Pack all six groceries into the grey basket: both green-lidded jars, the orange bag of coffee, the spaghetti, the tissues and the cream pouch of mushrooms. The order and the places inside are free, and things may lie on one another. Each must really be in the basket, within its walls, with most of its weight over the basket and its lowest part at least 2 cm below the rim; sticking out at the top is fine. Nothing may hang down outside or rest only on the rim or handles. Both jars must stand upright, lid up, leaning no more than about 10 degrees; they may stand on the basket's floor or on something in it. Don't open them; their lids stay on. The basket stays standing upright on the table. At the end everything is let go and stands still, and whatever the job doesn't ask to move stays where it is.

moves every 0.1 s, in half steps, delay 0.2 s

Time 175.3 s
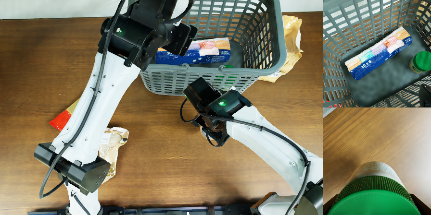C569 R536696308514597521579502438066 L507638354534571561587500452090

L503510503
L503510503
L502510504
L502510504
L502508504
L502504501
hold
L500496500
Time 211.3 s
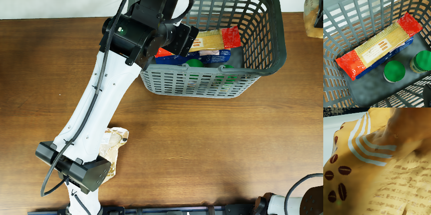C569 R606625365509524597599508489103 L507639355534572561588500452097

R502508501
R502506501
R502506501
R502506501
R502506501
R502506501
R502506501
R502506501
R477488499496498502490 L480496477497496500508
R454470495493498502490 L460492455495492503508
R449458495 L455488445493490502500
R441446494500498500490 L445472436497486500500
R438452489499500502490 L436468431498482499500
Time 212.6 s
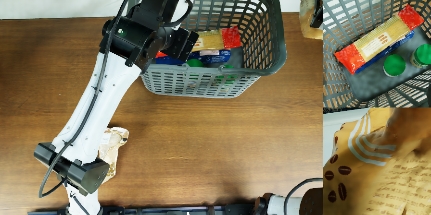C569 R601624365508528596599508490103 L505642352532575558588500452104

R430454486497500503490 L428478424496480499500
R450458488 L442482444498484499500
R450462488499504504490 L444496446496484499500
R444470485495506506490 L441512440492482501500
R427474487495502506490 L430520431490480502500
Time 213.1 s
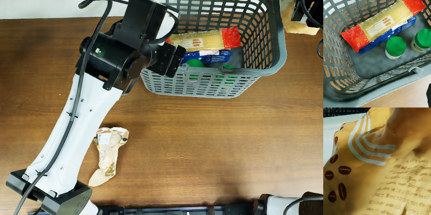C569 R587619364503532595600507494103 L497638340528577557590499457104

R448480492498504506490 L441508449494482500500
R453496493493506505490 L441514452494480500500
R447508494489506506490 L441532449493480502500
R430514495486504507490 L437546442490478502500
R451514502489506506490 L449530458494482500500
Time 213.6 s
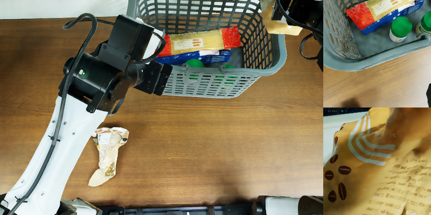C569 R573615361501537593600507496103 L488643328522581553593498463104

R458532509486508504490 L451530462496482499500
R458550511482510503490 L450542459496480499500
R444562512476508503490 L446556453493480499500
R460550513483508504490 L456538465496482499500
R477558520485512502490 L456540465496482499500
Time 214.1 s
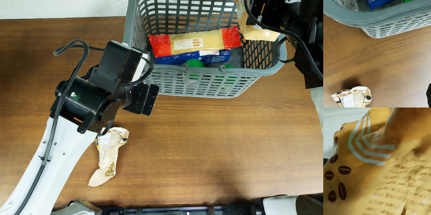C569 R559618359499545589600507497103 L479653319517586548596498471104

R490570523482514500490 L456548462494482500500
R486592528477514499490 L450560454492480501500
R489586525477510499490 L461542466496484499500
R497592513479510497490 L461544466496482499500
R506598505477512496490 L459552462496482499500
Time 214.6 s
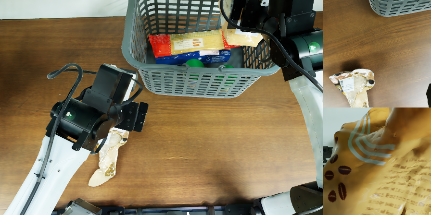C569 R552627362502553585600507494103 L472663310512589543598497478104

R507610504476512495490 L453564454492480501500
R505588504480510496490 L464548466494484500500
R506586502483508496490 L465548467496484499500
R506586500484508497490 L462556461494482500500
R508594494483508496490 L457566452492482501500
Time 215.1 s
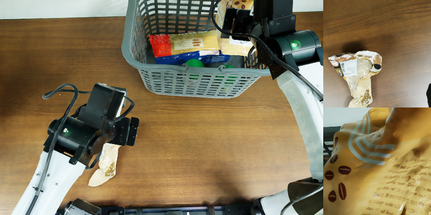C569 R552640363505561579599504490103 L466674303508592539599497486104

R507574492484508497490 L468550464496484499500
R507568495489508498490 L468550464496484499500
R507566498491506498490 L468554464494484500500
R508574497490506496490 L466558460494484500500
R509566492490506496490 L472548468496486499500
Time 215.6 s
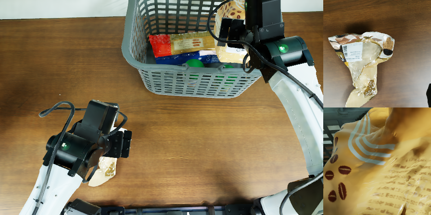C569 R552650363507564576599502489103 L460684295504594534600498493104

R510544495493506499490 L477540472497486500500
R509532492494506498490 L480536477497488500500
R509526492494506498490 L482532479497488500500
R509528492493506499490 L482528481498490499500
R509526492493506499490 L485524484500490500500
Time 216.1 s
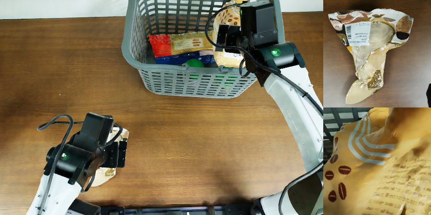C569 R552656363508566575599501489103 L456692289502596529600499498104

R509526492493506499490 L486524485500492500500
R509526492494506498490 L488522487498492499500
R508522494494504498490 L486522485498490499500
R508520494494502498490 L488520487501492498500
R507518495494502498490 L491518489501494498500
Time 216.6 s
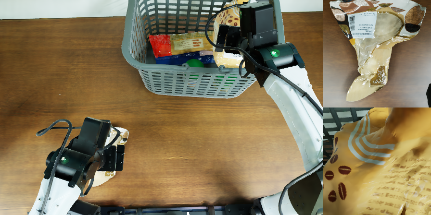C569 R553657363508566575599502487103 L454695287500596528600499501104

R505516494495500496490 L494514492501494498500
R504514495 L494512495
R503510497 L495510493
R500510497 L495510493
R500510497 L494510495
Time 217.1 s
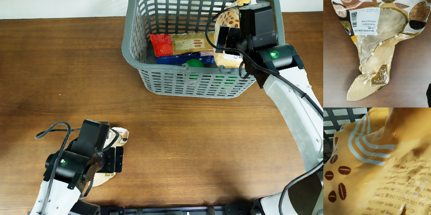C569 R553658363510566575599501486103 L454696286500596528600499502104

R500508497 L495508496
R501508498 L498504499
R498508499
R498506499
R500506500
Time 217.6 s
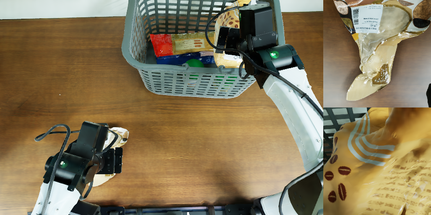C569 R553658363510566574599501486103 L453698285500596528600499504104

R500504500
R499504502
R499504502
hold
R499504502
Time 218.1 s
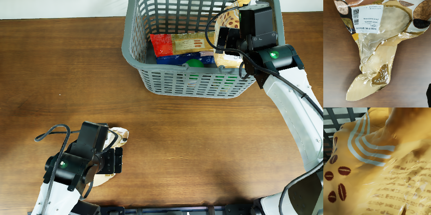C569 R553659363510566574599501486102 L453698285500596528600499504104

hold
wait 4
R500502500499502502517 L503530503508504499500
R500504500499502502517 L506560505517508502500
R499500504500500500511 L504560495513508503500
R495486509505500504500 L498556499508508507500
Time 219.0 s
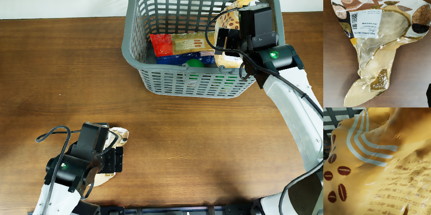C569 R554660362511568573599499486113 L454700287501595533600497504104

R495480506506498505500 L499548510508506507500
R495478506506498505500 L496546510505506507500
R492478506506498505500 L496542505502506507500
R492478506507498504500 L495536503499506507500
R493478505507498504500 L493530505498506509500
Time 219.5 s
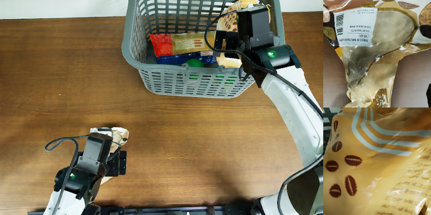C569 R554662361512569571599498486118 L455711289503591541600496501104

R496480505506500502500 L493524505496504507500
R497482503 L495520503496504507500
R499486502 L495518503498504506500
R501494498 L493520505498504506500
L492520503498504506500
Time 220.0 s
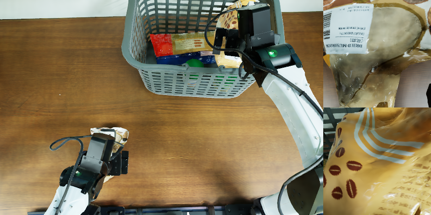C569 R554660363511568573599499486118 L455717290503591541600496500104

L494516500498504506500
L494508498498504506500
L496504499498502506500
L496502499
L496502499
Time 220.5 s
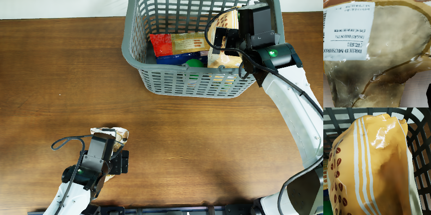C569 R553660363510568573599499486118 L455719291503591541600497500104

L494500500
L496500502
hold
hold
hold
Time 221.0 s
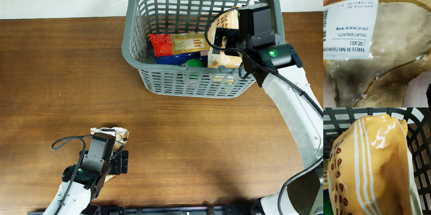C569 R553660362510568573599499486118 L454720291501592540600499500104

L502496501
L503498503
L503498503
L503498503
R498478485 L503496503501502498494
R494454468 L502496501501502498494
R492440467 L502496501501502498488
R484416470506494502500 L502498501498500499488
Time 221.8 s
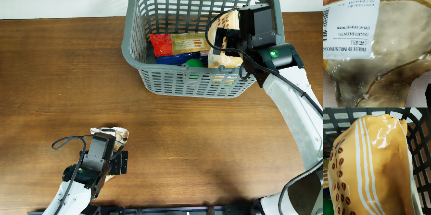C569 R554660361511569571599499486118 L454720291500592540600500499101

R482412466503490503500 L502498501498500499488
R476414463502486501500 L502498501500500497488
R476436476502488501500 L502498501501500498488
R467444480494476500500 L501500498500500497488
R462452480486462498500 L501500498498500499488
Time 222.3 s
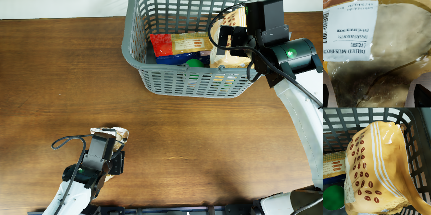C569 R552645353509569571599499488118 L454720291501592540600500498078

R453458490483452498500 L501500498498500499488
R449480501480448499500 L500498500500500500488
R452498503479450497500 L500498500500500500488
R458502503480452499500 L500498500500500500488
R469506505487464499500 L502474504501500498488
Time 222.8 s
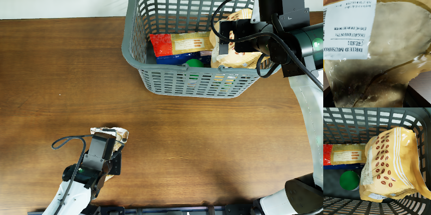C569 R547633347496575566600499508118 L454720291501592539600500498059

R478510510494476500500 L503450505501500498488
R485516508494484500500 L508424515507500498494
R489518509493490499500 L510410522511500496494
R492518509493492499500 L510414522511500496494
R494518510493492499500 L513416522511500496504
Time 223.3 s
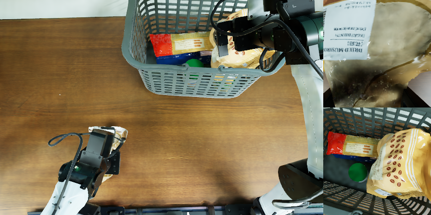C569 R544631346486578562598499522118 L454712290501593537600500498055

R495518509494494500500 L514416520511502496500
R496510505 L516412522512502495500
L514438517511502496500
L515438516511502496500
L515432513508502497500
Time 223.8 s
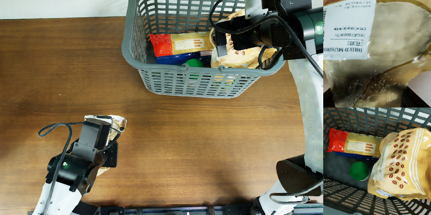C569 R543633348484579559597500525118 L456695294502591542600499497055

L518414521512502495500
L515438519510502495500
L515444516508502497500
L515440516504502498500
L520420523508504497500
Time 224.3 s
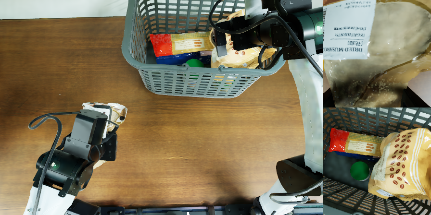C569 R543633347484579559597500526118 L458680297505588548600497494055

L515442519508502497500
L517446520508502497500
L520442523507504498500
L525422532511504496500
L520446523508502497500
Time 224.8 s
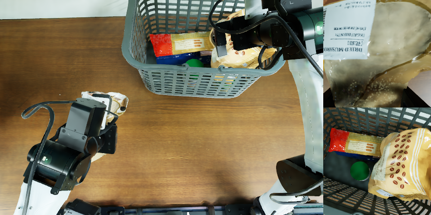C569 R543633347484579559597500526118 L460667301507586551600496492055

L520450526507502498500
L525444530507504498500
L530436539508504497500
L522452530507502498500
L520464526504502498500
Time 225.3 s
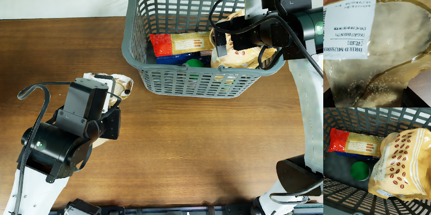C569 R543633348484579559597500526118 L465654307511583555599495489055

L519472524504502498500
L520472526
L518476521504502498500
L518480519
L514484515503502500500
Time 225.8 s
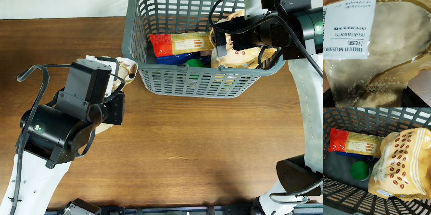C569 R543634348484579559597500526118 L468647313512581557599494487055

L514488512
L512488511
L514488512503502500500
L512488513
L511492509
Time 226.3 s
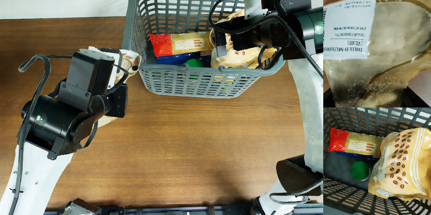C569 R543634348484579559597500526118 L470644316513580558599494486055

L509494505
L507498501
L504498501
L504500501
L504500501
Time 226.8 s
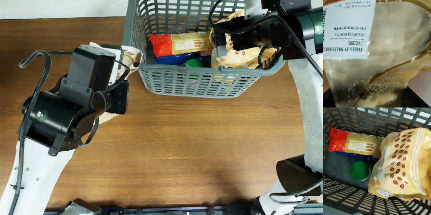C569 R543634348484579559597500526119 L471642317514580559599493486055

L504500501
hold
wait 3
R518498479506500500500 L513484525504500501500
R536498459511502499500 L526468546507502501500
R540488448513502501500 L528468551506502500500
